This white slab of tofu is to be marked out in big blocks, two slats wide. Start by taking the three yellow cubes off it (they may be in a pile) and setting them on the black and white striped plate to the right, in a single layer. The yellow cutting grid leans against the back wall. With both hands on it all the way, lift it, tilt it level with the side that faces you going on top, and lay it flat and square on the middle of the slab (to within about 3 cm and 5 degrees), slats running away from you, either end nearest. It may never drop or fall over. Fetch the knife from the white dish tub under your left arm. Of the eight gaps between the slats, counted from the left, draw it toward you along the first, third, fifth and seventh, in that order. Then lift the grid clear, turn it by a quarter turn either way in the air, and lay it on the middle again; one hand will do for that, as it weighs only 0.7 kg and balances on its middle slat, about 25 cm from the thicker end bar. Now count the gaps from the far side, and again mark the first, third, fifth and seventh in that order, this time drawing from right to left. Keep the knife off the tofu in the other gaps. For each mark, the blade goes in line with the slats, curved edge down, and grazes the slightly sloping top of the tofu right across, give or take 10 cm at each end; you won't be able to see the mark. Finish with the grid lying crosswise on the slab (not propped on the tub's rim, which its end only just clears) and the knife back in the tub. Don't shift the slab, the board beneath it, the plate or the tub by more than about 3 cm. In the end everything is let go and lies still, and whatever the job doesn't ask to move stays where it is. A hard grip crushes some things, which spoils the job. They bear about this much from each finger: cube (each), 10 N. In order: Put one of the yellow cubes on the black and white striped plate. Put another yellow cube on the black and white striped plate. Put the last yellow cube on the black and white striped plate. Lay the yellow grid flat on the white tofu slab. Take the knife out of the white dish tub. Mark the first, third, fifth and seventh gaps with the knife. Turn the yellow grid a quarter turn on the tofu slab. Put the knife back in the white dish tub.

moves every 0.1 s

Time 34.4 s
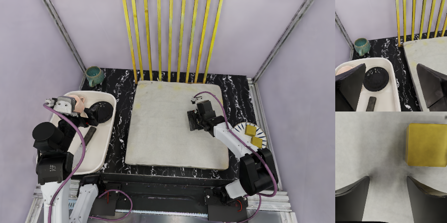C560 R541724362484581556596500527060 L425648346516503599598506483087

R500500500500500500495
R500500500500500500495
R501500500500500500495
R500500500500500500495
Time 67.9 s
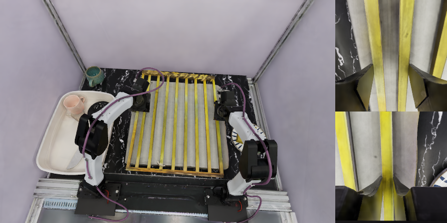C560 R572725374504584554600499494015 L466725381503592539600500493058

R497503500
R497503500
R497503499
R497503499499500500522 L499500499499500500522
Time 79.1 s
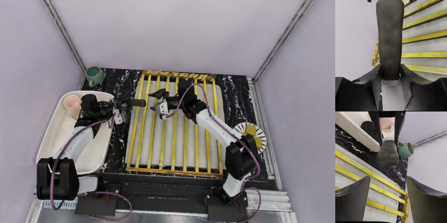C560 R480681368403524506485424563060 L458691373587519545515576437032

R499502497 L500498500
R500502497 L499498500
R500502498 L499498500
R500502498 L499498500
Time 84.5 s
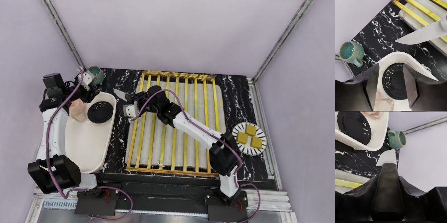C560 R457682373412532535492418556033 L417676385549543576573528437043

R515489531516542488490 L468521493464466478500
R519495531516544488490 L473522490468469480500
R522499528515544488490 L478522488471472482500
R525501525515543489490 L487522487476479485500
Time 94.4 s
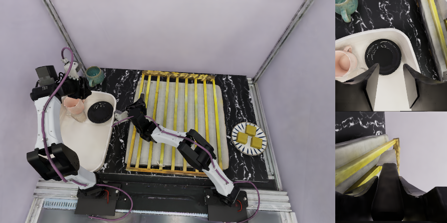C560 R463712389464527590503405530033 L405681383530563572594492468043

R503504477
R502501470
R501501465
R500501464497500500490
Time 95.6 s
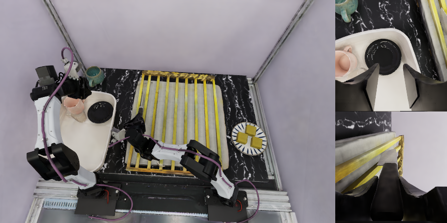C560 R463712365464528589501405530033 L405681383530563572594492468043

R501501465497500502490
R501501465496500502490
R500501465496501502490
R500501466496501503490
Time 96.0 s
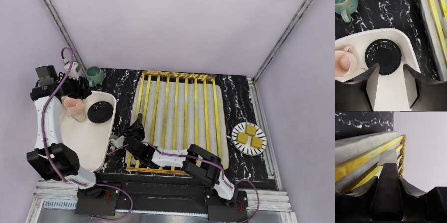C560 R463712356464528589500405530033 L405681383530563572594492468043

R501501465496501503490
R501501465497500502490
R501501465497500502490
R501501465497500502490
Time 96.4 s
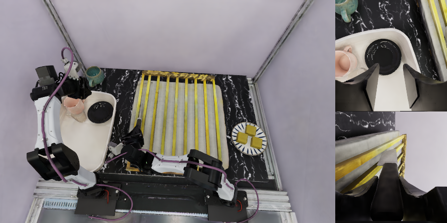C560 R462712347464528589500405530033 L405681383530563572594492468043

R501500465496500503490
R501500465496500503490
R500500465496500503490
R500500465496500503490
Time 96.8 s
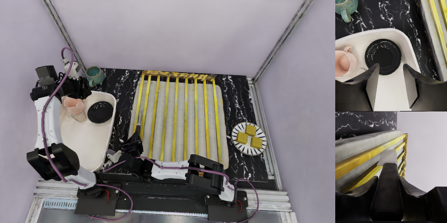C560 R462712339464529589500405531033 L405681383530563572594492468043

R500500465496500503490
R500499465496499504490
R500500465496499504490
R500499465496499504490
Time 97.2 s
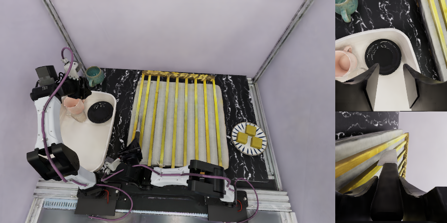C560 R462712330464529589499405531033 L405681383530563572594492468043

R499499465496499504490
R499499465496499505490
R498498465496499505490
R497497465495499506490
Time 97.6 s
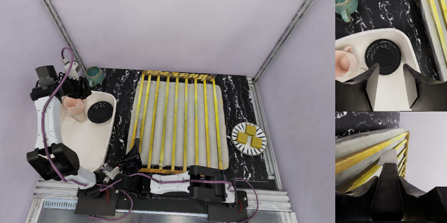C560 R462712322465529589498405531033 L405681383530563572594492468043

R497497465495499506490
R496496464495498507490
R495496464494498507490
R494495464494498507490
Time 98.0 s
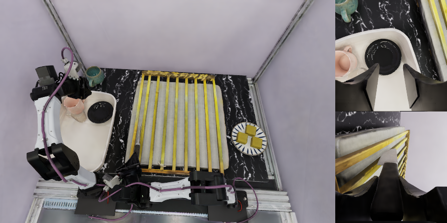C560 R463713313465529589497405530033 L405681383530563572594492468043

R493494464494498508490
R493494464494498508490
R492494465494498509490
R492493466494498509490
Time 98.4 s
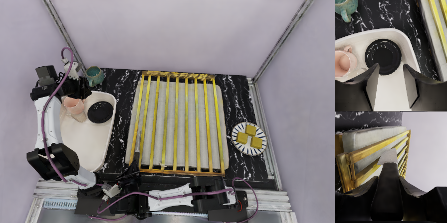C560 R464712304465530588496405531033 L405681383530563572594492468043

R491493468494499509490
R490493469494499509490
R490493473494499509490
R490492476495499509490
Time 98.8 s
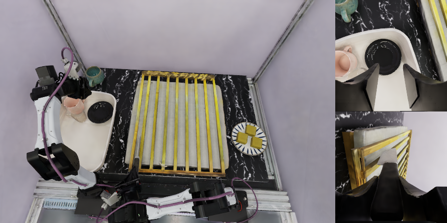C560 R464712298464531588495405532033 L405681383530563572594492468043

R489492482495499509490
R488493487495499509490
R488493490495499509490
R487493491495499510490
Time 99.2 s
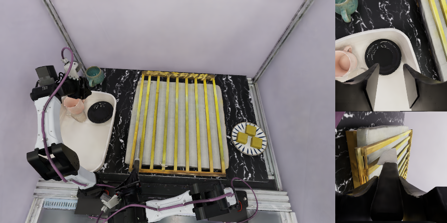C560 R464712296464532588496405532033 L405681383530563572594492468043

R487492491495499509490
R487492491496499509490
R487493492496499509490
R488494493496499508490
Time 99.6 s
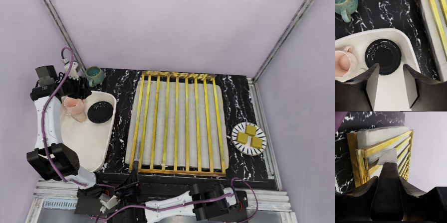C560 R463711294464532587498406534033 L405681383530563572594492468043

R490495495497499507490
R493496497498499505490
R495497499499499503490
R497498500
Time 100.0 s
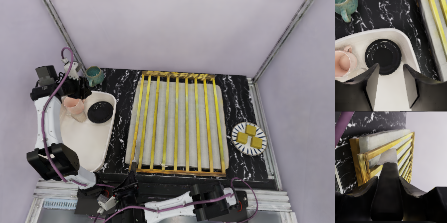C560 R461711293462532587502406535033 L405681383530563572594492468043

R498498500
hold
hold
hold
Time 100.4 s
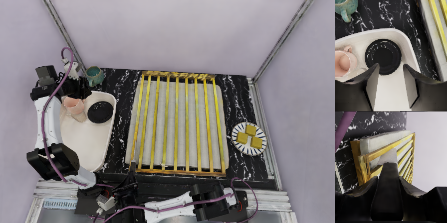C560 R461710293461532586504407536033 L405681383530563572594492468043

R501499502
R502499502
R502499501
R502499501
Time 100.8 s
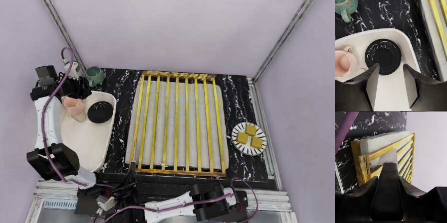C560 R460711293460532586502407536033 L405681383530563572594492468043

R502499502
R502499502
R502499502
R502499501
R502499502
R502489503
R501480504
R501464506500501500490
R500449507501502501490
R499436513501502502490
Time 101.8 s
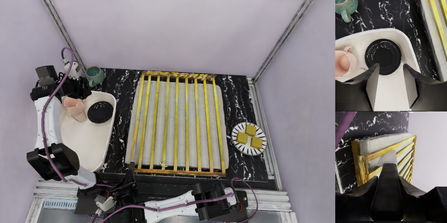C560 R459707293459536584499408539033 L405681383530563572594492468043

R502426521503504503490
R506426542505505502490
R510429560508506500490
R516440577509506497490
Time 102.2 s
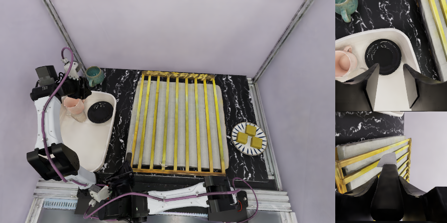C560 R458692302458537583503409542033 L405681383530563572594492468043

R517447584510506497490
R524458586509504498490
R531469586509503497490
R538479587509503496490
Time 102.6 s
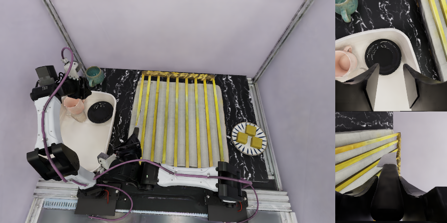C560 R465685329462536585502408540033 L405681383530563572594492468043

R539482587509503497490
R539483587509502499490
R539483586509502499490
R537482583509501500490
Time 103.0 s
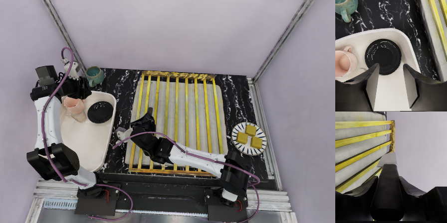C560 R479687356466536587500408539033 L405681383530563572594492468043

R536481581509501500490
R528488571509500501490
R520498563508500500490
R509510550507500499490
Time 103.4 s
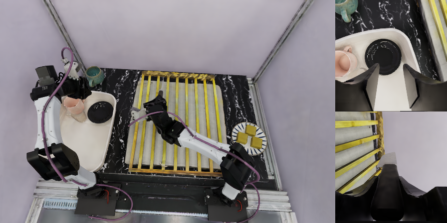C560 R489686377465532588502406535033 L405681383530563572594492468043

R502520541506500498490
R500516530505501498490
R501505523506502500490
R504494517507504501490
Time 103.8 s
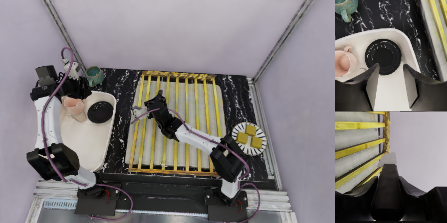C560 R488694384463534586498407536033 L405681383530563572594492468043

R505489513507504501490
R507488511506505501490
R508490511505506500490
R509491511505506500490
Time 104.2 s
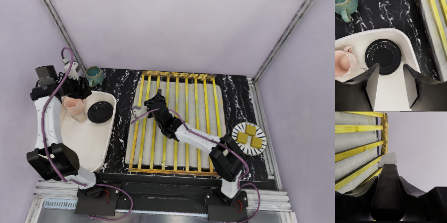C560 R488694384461533586499406535033 L405681383530563572594492468043

R509491511505506500490
R509491510505506500490
R508492508504505500490
R505492505503504500490
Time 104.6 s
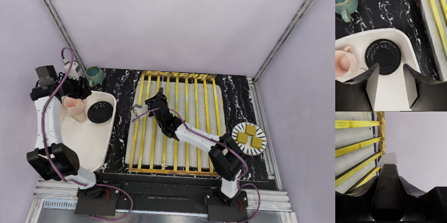C560 R490693387465530589500405532033 L405681383530563572594492468043

R502493502502502500490
R500495501
R498496500
R498496500
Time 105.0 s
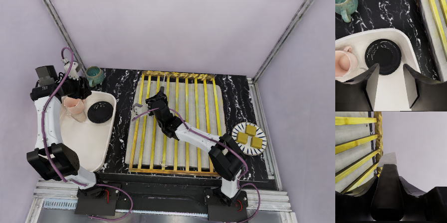C560 R490692387467529590500405531033 L405681383530563572594492468043

R498498500
hold
R498501499
R499502499
R499502499
R499502499
R499502499
R499502499
R499502499
R499502499
R499502499
R499502499
R499510499
R500519499499498501490
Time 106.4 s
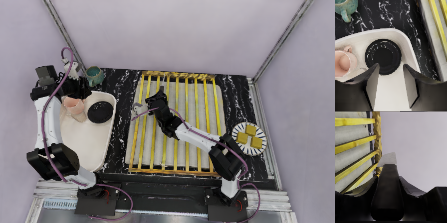C560 R490691387466529590500405530033 L405681383530563572594492468043

R501529500500497501490
R503538499500496502490
R504541499
R505537500
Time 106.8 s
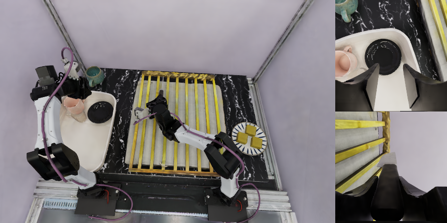C560 R490700387463529588500405532033 L405681383530563572594492468043

R503527501
R503521501
R504520501
R505522500
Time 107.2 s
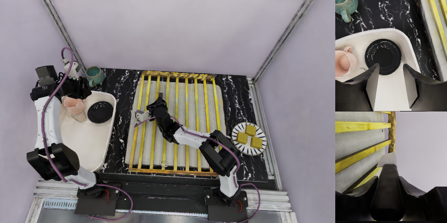C560 R489707387462528588501405531033 L405681383530563572594492468043

R506523500
R506521499
R506515499
R506510499
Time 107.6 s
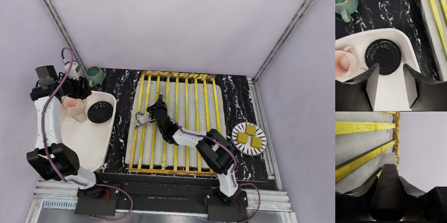C560 R489711387462528588501405530033 L405681383530563572594492468043

R506508499
R507508499
R507509498
R507510498
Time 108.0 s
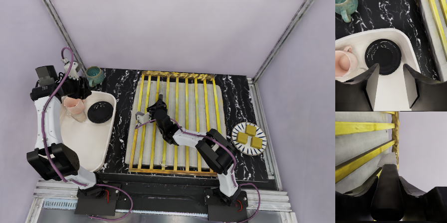C560 R489711387462527588502405530033 L405681383530563572594492468043

R506509499
R505506499
R504506500
R503506499
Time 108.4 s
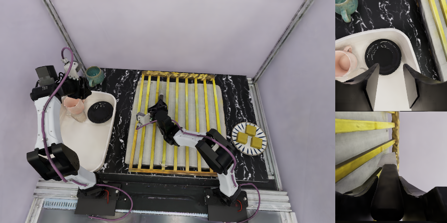C560 R490712387461526589502404529033 L405681383530563572594492468043

R503506499
R503505499
R502505499
R502505499
R502505499
R502505500
R502505499
R502505499
R502505499
R502505499
R502504500
R502504500
R502504499
R502504500
R502504500
R501504491
R501505482
R501505468
R499505457497500499490
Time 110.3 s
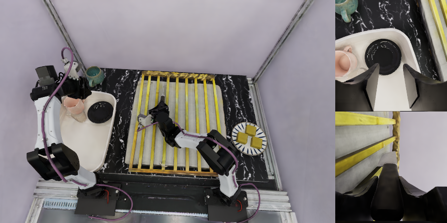C560 R492712384463526589501404529033 L405681383530563572594492468043

R496505449497500500490
R493504446497499501490
R492504446497499502490
R491504446496498502490
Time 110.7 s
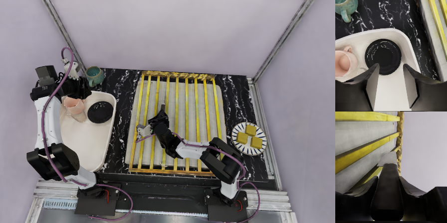C560 R492712370465528590499404529033 L405681383530563572594492468043

R491503447496498503490
R491503446496498503490
R492503446496498504490
R492503446496498504490
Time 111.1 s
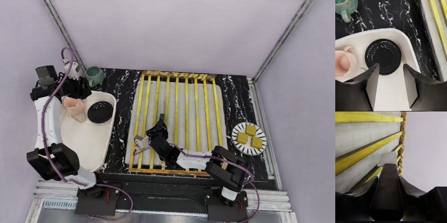C560 R491712355465529589498405530033 L405681383530563572594492468043

R493503446496498504490
R493503446496498504490
R493502446496498505490
R493502447496498505490
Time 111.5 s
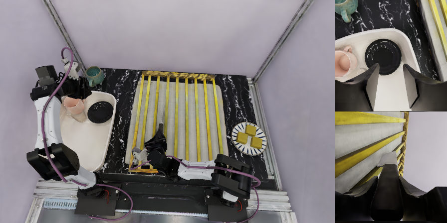C560 R490712341465530589497405530033 L405681383530563572594492468043

R493502447496499505490
R494502447496499505490
R494501447496499506490
R494501447496498506490
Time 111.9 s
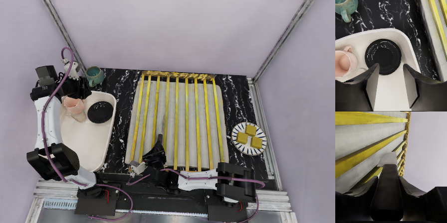C560 R489712326466530589495405530033 L405681383530563572594492468043

R494500448495498507490
R492499449495498508490
R491497452494498509490
R488496455494498510490
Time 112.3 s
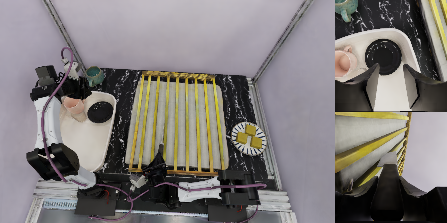C560 R491713313467530590493405529033 L405681383530563572594492468043

R486495458493498510490
R485496459493498511490
R485496461494498510490
R486497462494499510490
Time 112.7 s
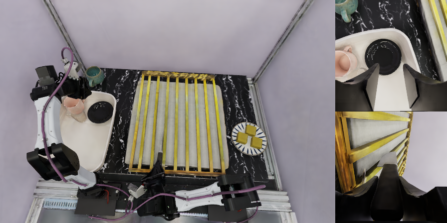C560 R490712304466531589493405530033 L405681383530563572594492468043

R487496464494499509490
R487496465494499510490
R487495468494499510490
R488495471495499509490
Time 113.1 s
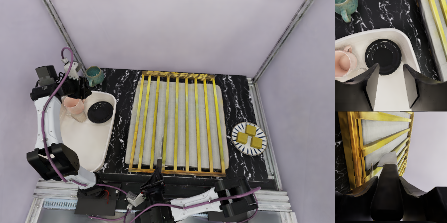C560 R489712297466531589493405531033 L405681383530563572594492468043

R488495478495499509490
R488496484495499509490
R487496487495499510490
R486496488495498509490
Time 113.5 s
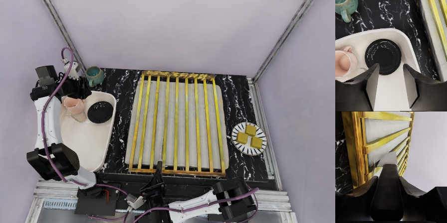C560 R490712295467532589494405531033 L405681383530563572594492468043

R486495488496498509490
R485495488496498509490
R486496488496498508490
R487496490496498508490
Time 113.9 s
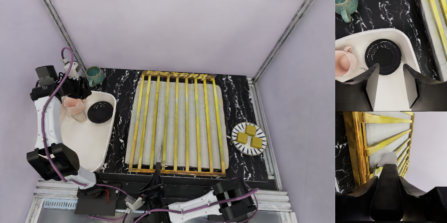C560 R488711293465532588497406533033 L405681383530563572594492468043

R491498494497499505490
R495500498498500503490
R496500499
R498501500
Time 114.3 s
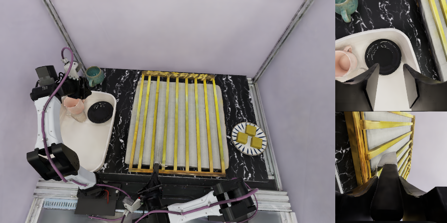C560 R486710292463532587501406534033 L405681383530563572594492468043

R499501500
hold
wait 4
R501491502
R501481503
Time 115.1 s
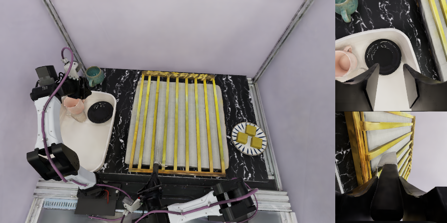C560 R486710292463532587501406535033 L405681383530563572594492468043

R502465506
R505451508501501499490
R509437518503502498490
R513429527506503497490
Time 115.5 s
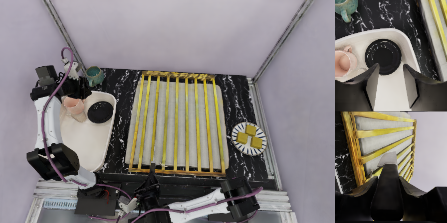C560 R483701291461535585505409541033 L405681383530563572594492468043

R516436543508503495490
R517445555509502493490
R518454567509501492490
R517460574509500493490
